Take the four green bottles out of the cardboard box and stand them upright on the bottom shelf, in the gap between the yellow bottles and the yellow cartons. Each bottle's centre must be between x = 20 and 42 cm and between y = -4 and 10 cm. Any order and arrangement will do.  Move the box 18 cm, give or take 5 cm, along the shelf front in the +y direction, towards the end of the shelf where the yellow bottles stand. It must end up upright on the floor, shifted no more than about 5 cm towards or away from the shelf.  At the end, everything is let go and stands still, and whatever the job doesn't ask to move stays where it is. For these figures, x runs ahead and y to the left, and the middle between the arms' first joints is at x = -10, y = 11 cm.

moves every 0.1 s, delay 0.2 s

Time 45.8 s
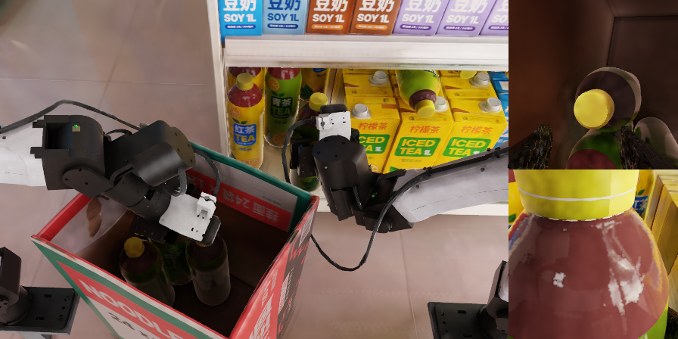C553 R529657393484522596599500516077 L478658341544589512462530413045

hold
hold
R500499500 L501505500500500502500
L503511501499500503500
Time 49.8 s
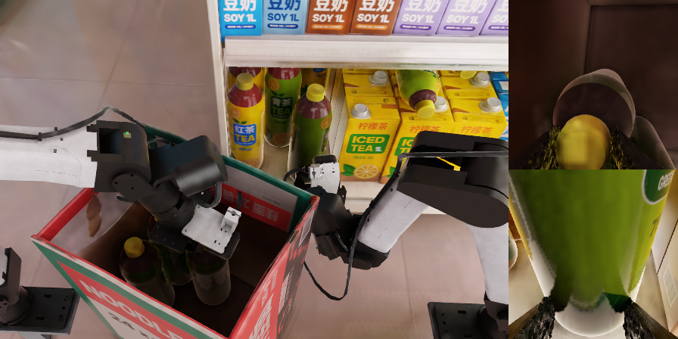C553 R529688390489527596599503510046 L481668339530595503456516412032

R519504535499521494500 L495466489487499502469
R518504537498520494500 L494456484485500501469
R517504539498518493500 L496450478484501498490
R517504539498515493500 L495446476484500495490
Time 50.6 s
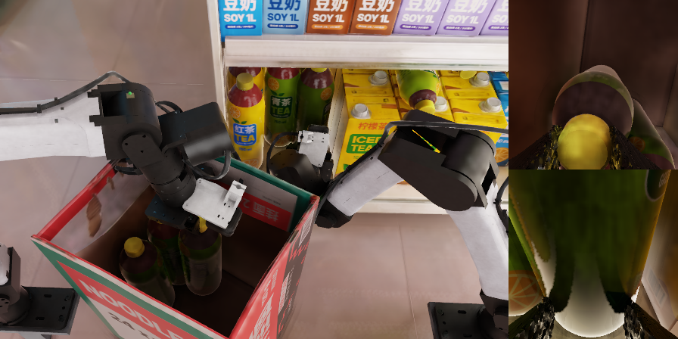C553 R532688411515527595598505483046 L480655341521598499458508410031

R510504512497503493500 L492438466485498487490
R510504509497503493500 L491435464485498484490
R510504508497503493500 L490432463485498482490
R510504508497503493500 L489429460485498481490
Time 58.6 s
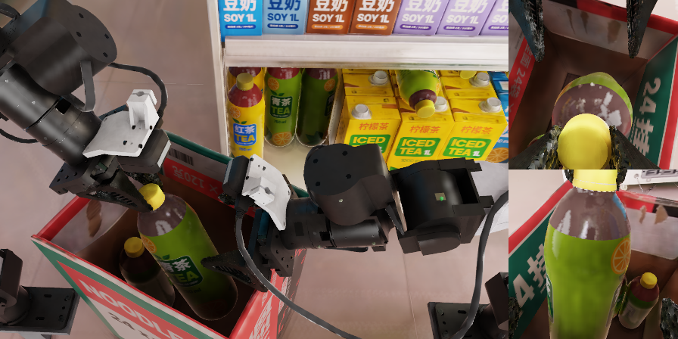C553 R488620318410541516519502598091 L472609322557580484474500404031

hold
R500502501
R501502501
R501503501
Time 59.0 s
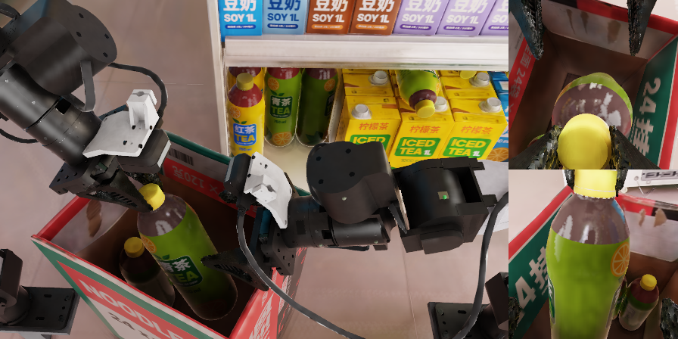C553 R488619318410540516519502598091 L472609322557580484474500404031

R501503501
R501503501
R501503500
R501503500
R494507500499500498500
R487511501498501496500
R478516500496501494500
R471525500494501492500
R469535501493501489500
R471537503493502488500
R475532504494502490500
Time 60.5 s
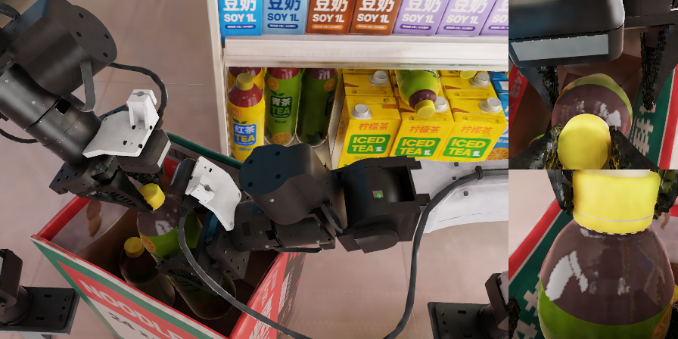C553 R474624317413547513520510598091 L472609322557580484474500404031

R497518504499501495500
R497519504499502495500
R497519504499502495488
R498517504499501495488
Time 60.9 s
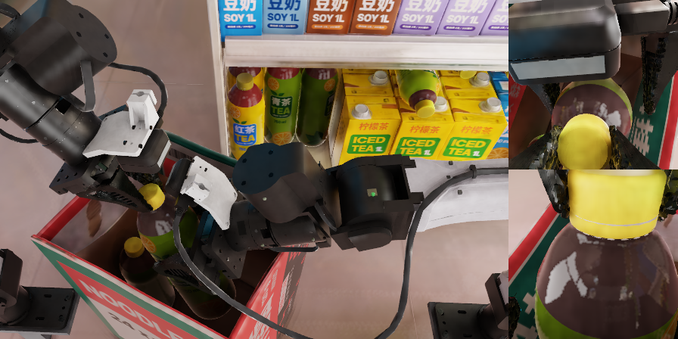C553 R474624317413548512520511597091 L472609322557580484474500404031

R499512503500501496493
R500506501
hold
R500498499
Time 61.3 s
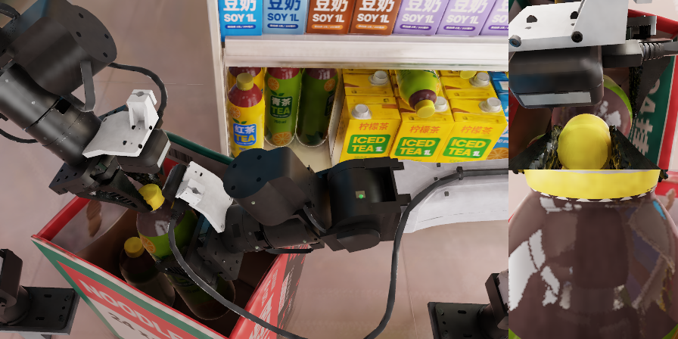C553 R473629319416552513521511597080 L472609322557580484473499404031

R500498499500500501460
R500498499500500501460
R499498498500499501460
R499498499500500501460
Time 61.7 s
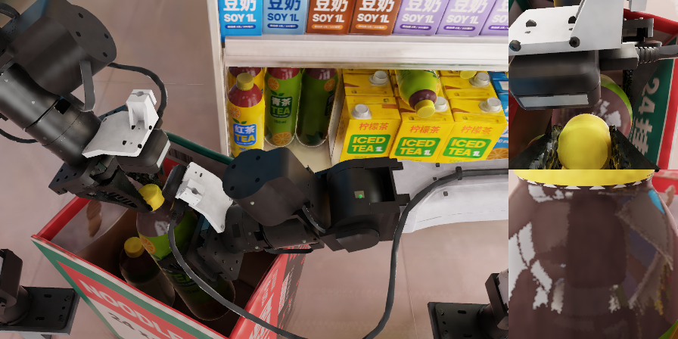C553 R473629319416552513522511597069 L472608322557580484473499404031

R499498499500500501460
R498487499500500504490 L499498501
R497476499500500508490 L499497501
R496468500500500511490 L498493501501500500521
R496461500500500513490 L497491502501500501521
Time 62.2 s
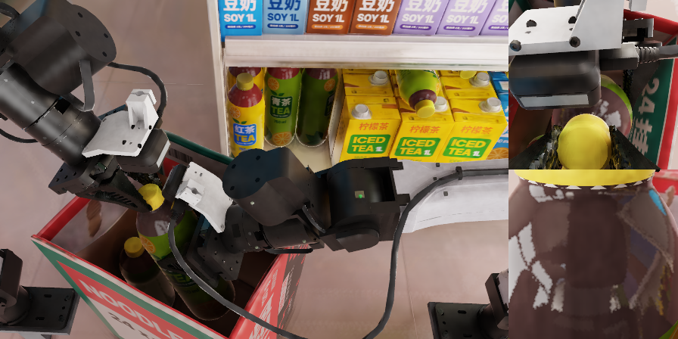C553 R473629319415552513522511597069 L472608322557580484473499404031

R497451503501501515490 L484489505500498497519
R496433504503502520490 L467509509499495502500
R493426504503502523490 L466528510498495510500
R490423503502501525490 L473532506499496513500
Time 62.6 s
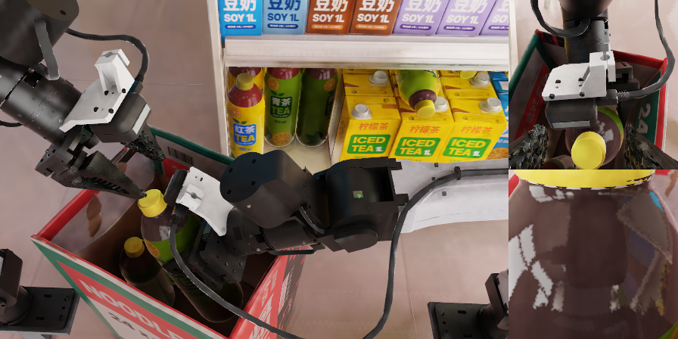C553 R475633319419558513522510597069 L472596322571568483474504404051

R490422504502501525490 L486534503499498516500
R489423503502501526490 L491541504498498519500
R490424502502501525490 L491543505498498519500
R490424502502501525490 L491543505498498519500
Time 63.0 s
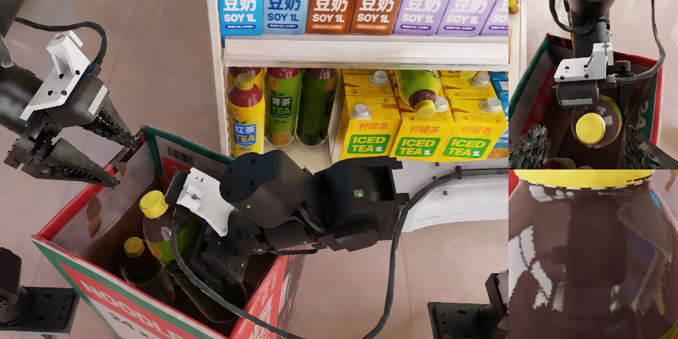C553 R476632319420558513522510597069 L468593323575564484475506403051

R490428503502501524490 L491538505499498518500
R495424507504503523490 L476524507498496510500
R500422511506504521490 L461512509498494503500
R500432511505504519490 L460505506499494499500
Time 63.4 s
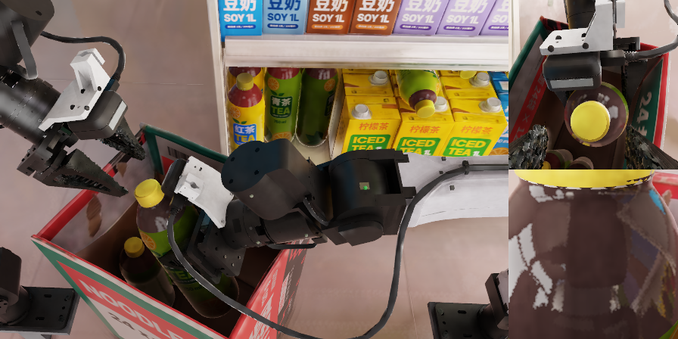C553 R474624319416552514522510597069 L468600324569570484475502403051

R505434511505505516490 L463495497499498496500
R510440513505505513490 L471496494498500496500
R509448513504505510490 L479502497497500499500
R513447513504506510490 L486506495496501502500
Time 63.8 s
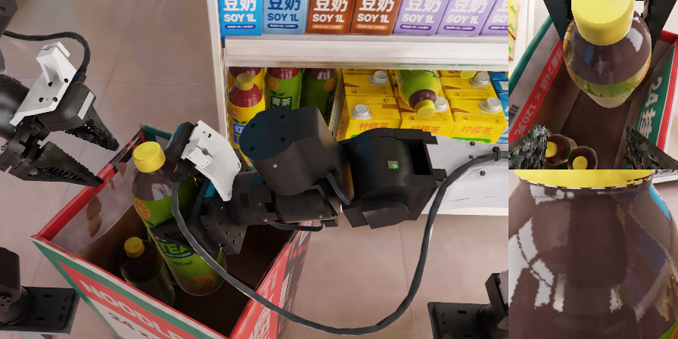C553 R475608321411542519524508597069 L459598328574566490483505402051

R517445515503507509490 L490505492497502502500
R516449515503507509490 L491505491497502503500
R519448516502507509490 L491505492497502503500
R522449518502508509490 L491505492497502503500
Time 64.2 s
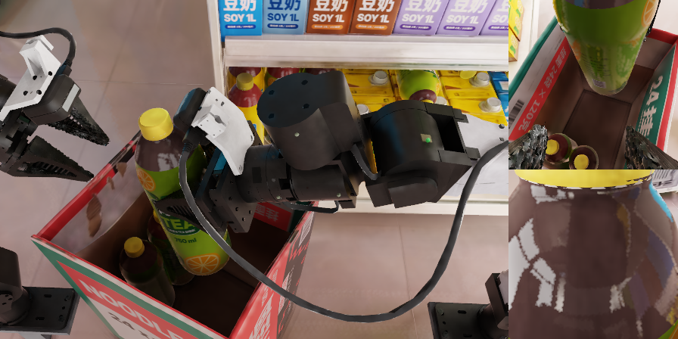C553 R479597323411539523528506596069 L457599329575566490484504401051

R522454518501508508490 L491505492497502503500
R525455521502509508490 L492508494498501504500
R527456524502509508490 L494509497500501504500
R530457527503510508490 L497511498501501505500
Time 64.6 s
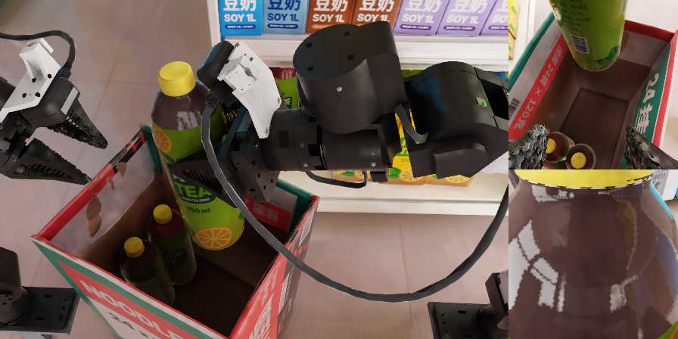C553 R485585326411536528532506594069 L456599328574567488482502402051

R523465523503508508490 L499509500502501504500
R525471525504508507490 L500512502503501505500
R527476528506508506490 L501515504504501507500
R530478533507508505490 L502519505505501508500
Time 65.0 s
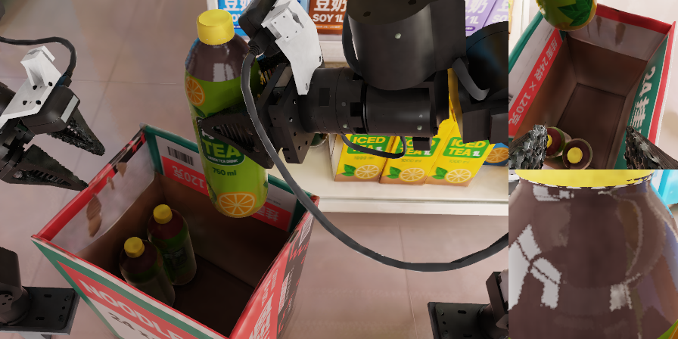C553 R493577331412534534538505592069 L456601328572568487481502402051

R522481527506507505490 L502516505505501507500
R521488528507507504490 L504519506506500508500
R519498527507507503490 L505520507506501509500
R520506532507507501490 L506524508507501511500
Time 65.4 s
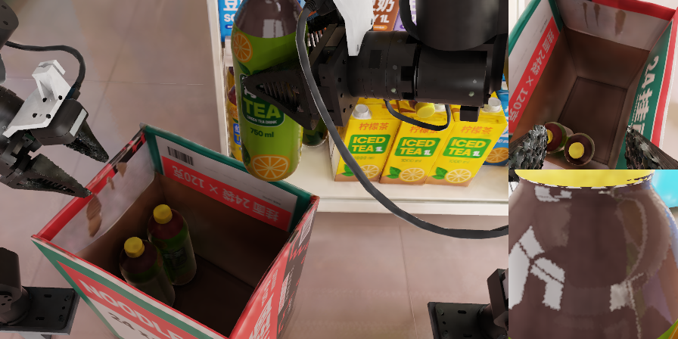C553 R505570340415529543545501589069 L456605327568572488478504402051

R511504527506506502490 L505519509506500509500
R509504525507505505490 L504521508507500510500
R508508523507504506490 L503522508507501510500
R512514527507505506490 L504525508508501512500
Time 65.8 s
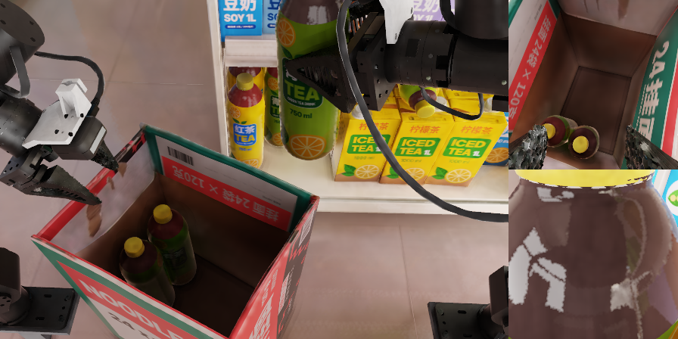C553 R515574348420531551552495585069 L457610328563577490476507403051

R505504524507505507490 L503521508507501510500
R502503521507504510490 L503521508507501510495
R499507518506504512490 L502522508507501510495
R503516521506505511490 L503526508508501512500
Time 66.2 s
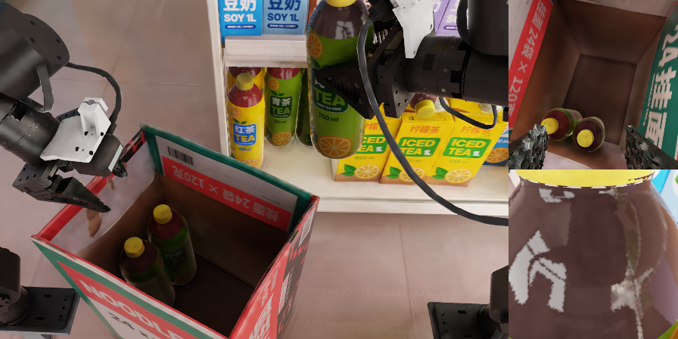C553 R524582353425534557557491581069 L459615329557582491473509404050

R500511519505504510490 L502522507507501510500
R497511518506504511490 L502521508507501510500
R496512517506505512490 L502521509508501510500
R498519517506506512490 L503524509508501512500
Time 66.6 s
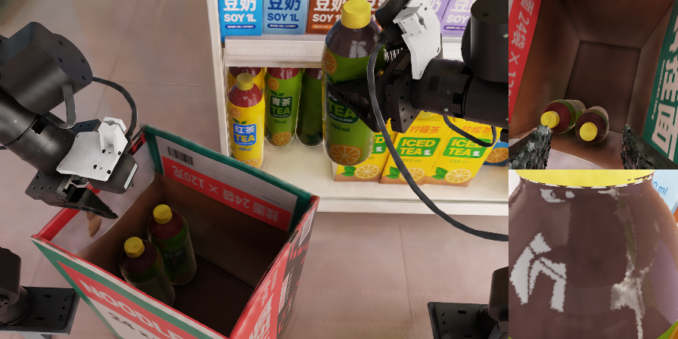C553 R530592358429534562562490578069 L459621329549587494469511406046

R497512516505505511490 L503521508507501510500
R498513518505507512490 L502520508507501510500
R498514519505508513490 L501520508508501510500
R501520519505509513490 L501523508509502512500
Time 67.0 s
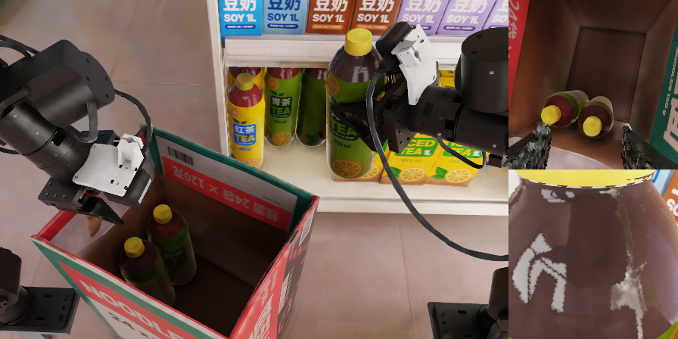C553 R532603360431534564565490575069 L460626330542591497466513407046

R499513517505508512490 L501520508508501510500
R498514518504510512490 L500521509507501511500
R498516518504511514490 L499521509508501511500
R499522519504512515490 L499523508508501512500
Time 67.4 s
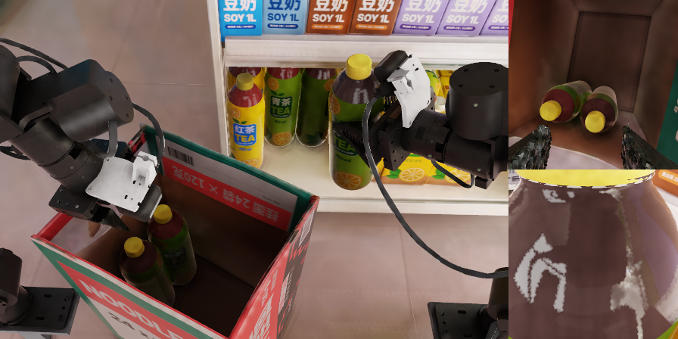C553 R535614362435534568569489572069 L460631331534594501463514408046

R499516516504510513490 L499520507507501511500
R497517515504511513490 L498519508507501511500
R495516515504512514490 L497520508508501511500
R495523516504514515490 L496523508508502513500
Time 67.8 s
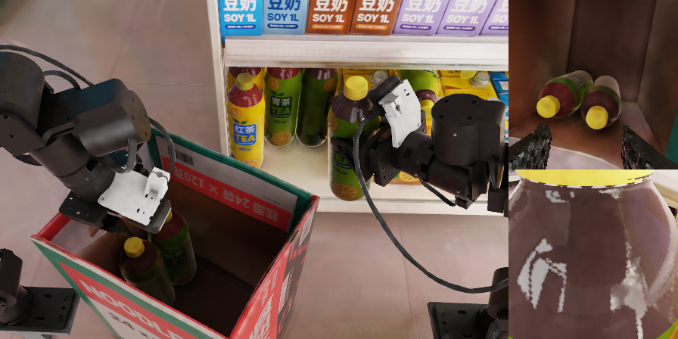C553 R537626364440534572574489566069 L461636332527596504460515409046

R494518513504511513490 L496519507507501511500
R490522514503512512490 L495519508507501512500
R487526515503514512490 L493520507507501512500
R485533515503516512490 L492523507507501514500
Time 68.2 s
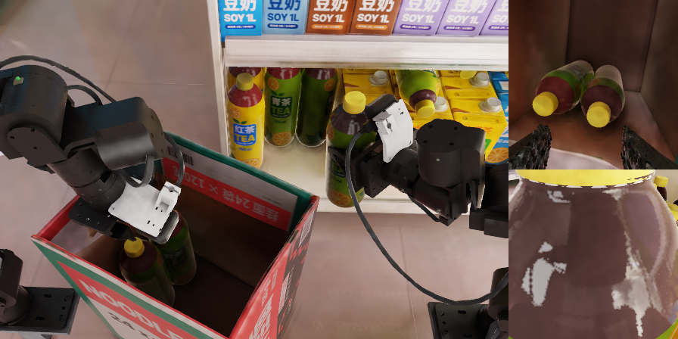C553 R537634367446531578580491559069 L460641332519598507458515411046

R490527512502514511490 L493519507507501513500
R491526514503516511490 L490520507507500513500
R490524517503519512490 L487522507507500514500
R490521516504517512490 L486521507507500514500
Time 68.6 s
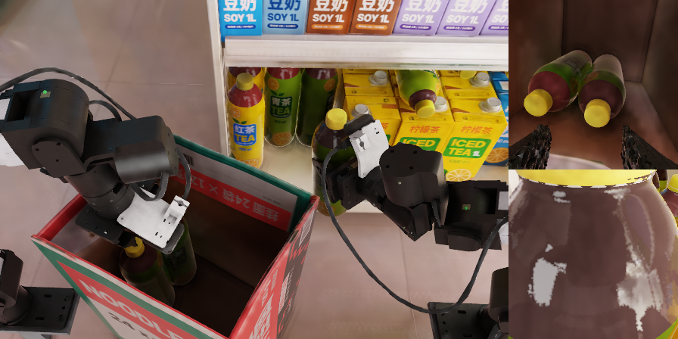C553 R533646369453531583585491552069 L460646333511599510455514412046

R494519522503516510490 L487522507507500514500
R499511529504517510490 L485523507507499514500
R502506537504519510490 L484524506506499513500
R503503542504520509490 L486522507506499511500
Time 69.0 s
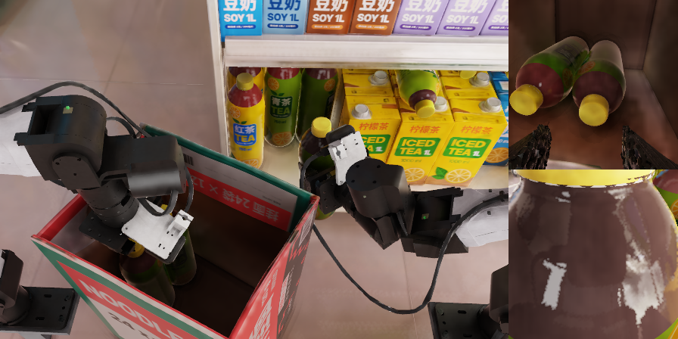C553 R528654373462530587590492542069 L457653333501599512453511413046

R504496533505516510490 L491515506506498507500
R504493529505514510490 L495508506506498505500
R504494526505513509490 L497504506505498504500
R503497528504513507490 L497503506505499504500
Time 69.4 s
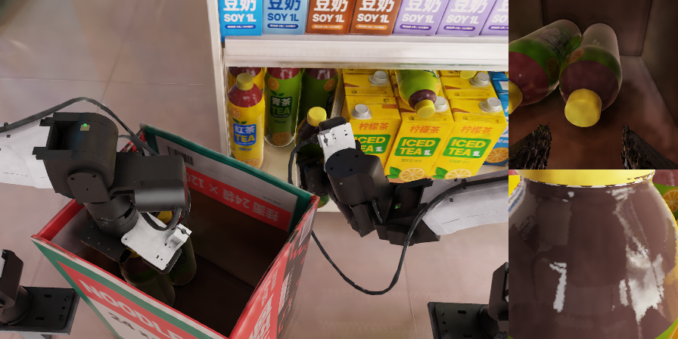C553 R528656382471529591594493532069 L454657333495599514452510413046

R505499523503512506490 L496503505505499504500
R506503519503511505490 L496503505505498504500
R506505516503510505490 L496503504504499504500
R505508516503509504490 L496503503502499503500
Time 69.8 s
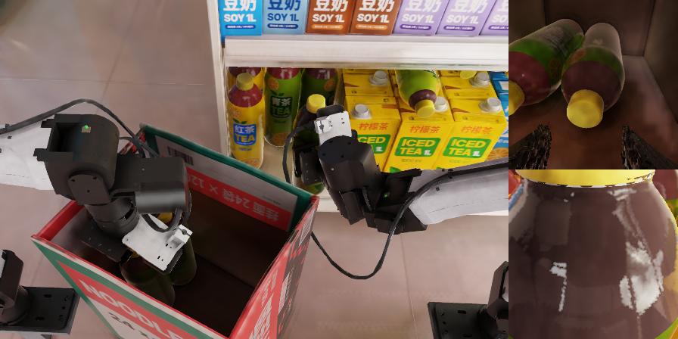C553 R528654388477527594597495525069 L454657334495599516452512413046

R506507515503508504490 L496502502
R506507512503508505490 L496501501
R505507510503507506490 L497500500
R504508508504507506490 L497500500
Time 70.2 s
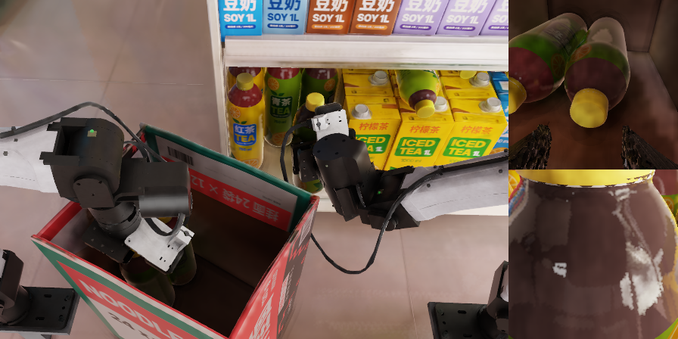C553 R528657391480528594597494523069 L454658335493598518452513413046

R505507508504506506490 L497500500
R506505507504506505490 L497500499
R507504506503506505490 L498499499
R508505506503506504490 L498499499
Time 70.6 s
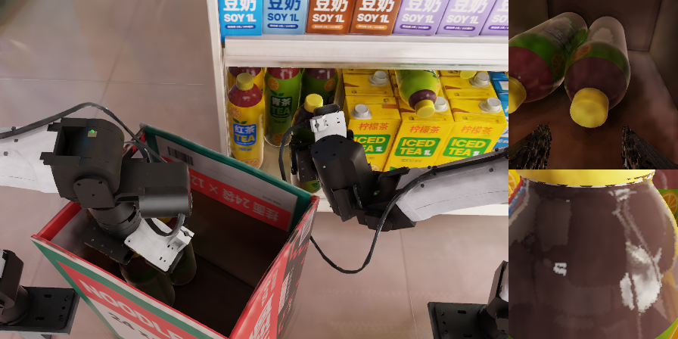C553 R527658391480526594597495522069 L454658335493598518452513413046

R508506506503506503490
R508506506503506503490
R508505505502506503490
R507503503502504503490
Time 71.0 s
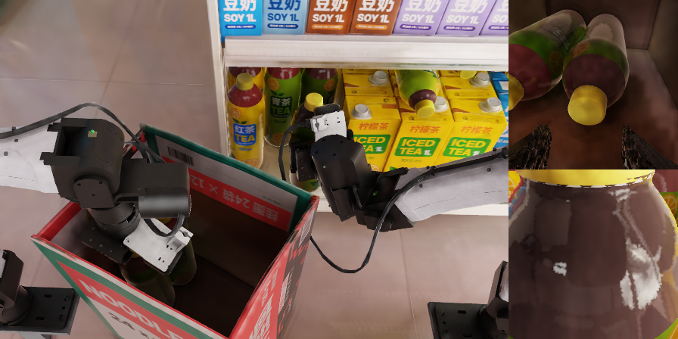C553 R527658392480525595598496521069 L453658335492598518452512413046

R505501501501503503490
R503502499
R502503499
R501505498
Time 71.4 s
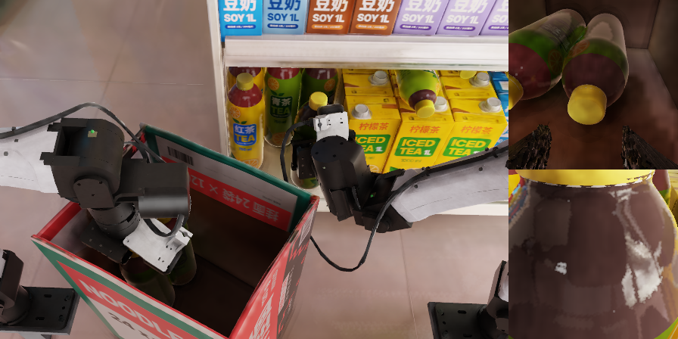C553 R529658393484523596599498517069 L453658335492598518452512413046

R500505498
R499503499
R499502499
hold
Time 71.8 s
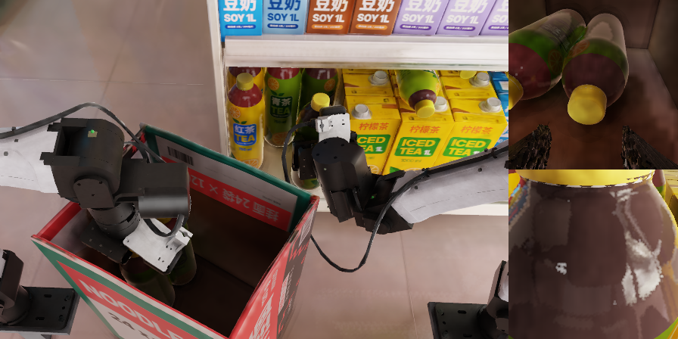C553 R530658393485523596599499516069 L453658335492598518452512413046

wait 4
R499500499500499499514
R499499499500499499508
R499499499500499499507
R500507498497498494500
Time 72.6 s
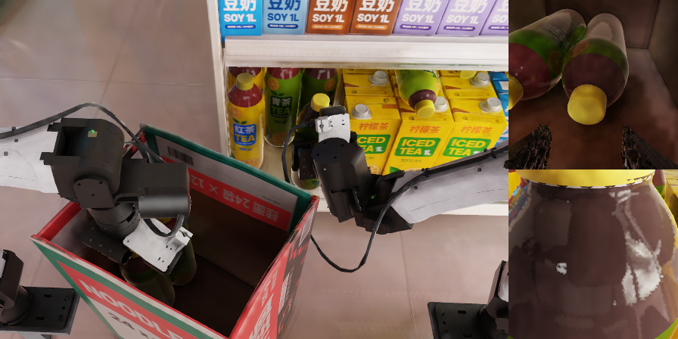C553 R530657393485521597599501516074 L453658335492598518452512413046

R501515497495498491500
R501519496494497489500
R501520496494497488500
R501521496493497488500
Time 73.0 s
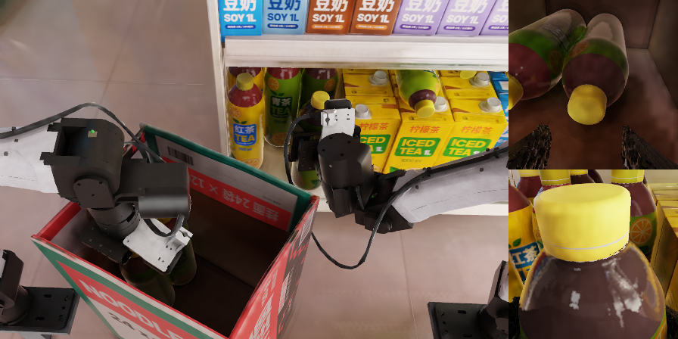C553 R529652394485515598599507514077 L453658335492598518452512413046

R501521496493497488500
R501521496493497488500
R501521496494497489500
R501520497494498490500
R502516497495499492500
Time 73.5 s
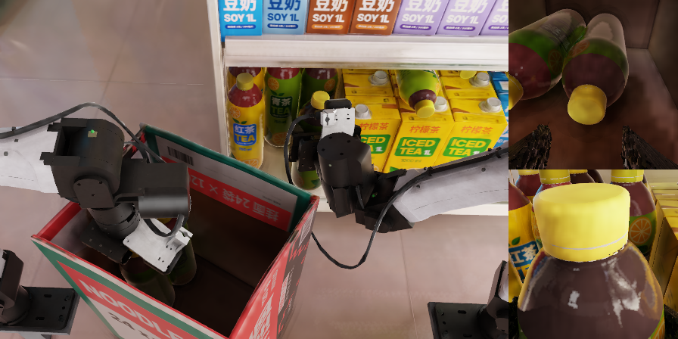C553 R529653394484517597599505515077 L453658335492598518452512413046

R502514498496499493500
R502510499498500495500
R501505499499500497500
R501503500
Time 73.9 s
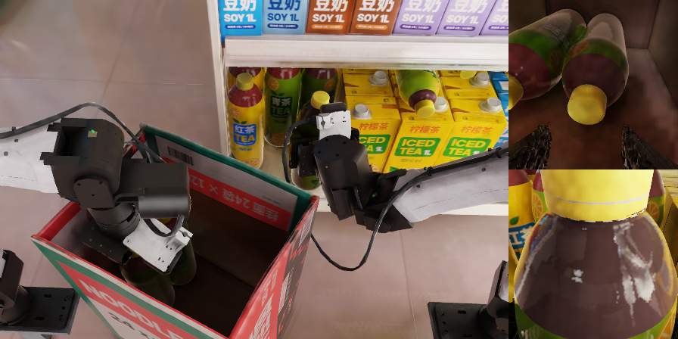C553 R529657393484522596599500517077 L453658335492598518452512413046

R501502500
hold
R502503491500499500500 L500504501
R504506481500498500500 L499509502
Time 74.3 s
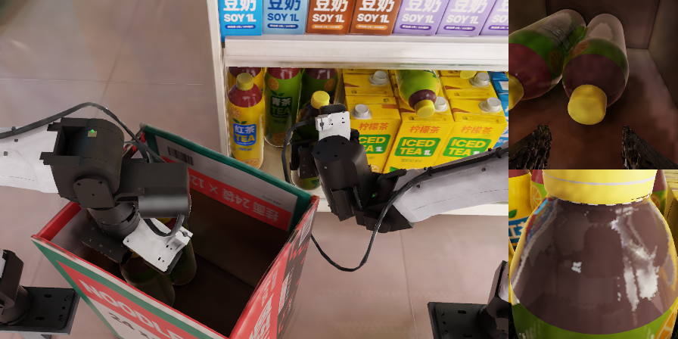C553 R529657393484523596599499517077 L453658335492598518452512413046

R508518474500496499500 L498513503
R511528469499495500500 L498517503
R509525477500497501500 L498515504
R507525485500498504500 L500514504
R504528490500499506500 L500514505
